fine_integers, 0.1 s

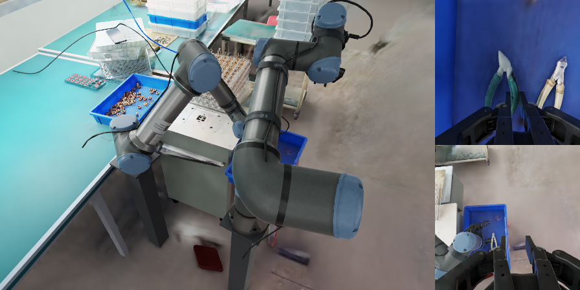R 380 -347 421, 48 0 -88, 1 -100 1, 30. L 390 -172 -121, 0 0 -100, 25 -97 0, 14. Camera -547 -486 962, 61 37 -70, 52 -85 0
37973,-34724,42073,30393,123,7755,3048,39029,-17232,-12149,-31144,-4001,40,1422

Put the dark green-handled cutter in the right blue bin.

37982,-34706,42050,30394,123,7749,3019,38995,-17339,-13494,-31163,-3947,19,0
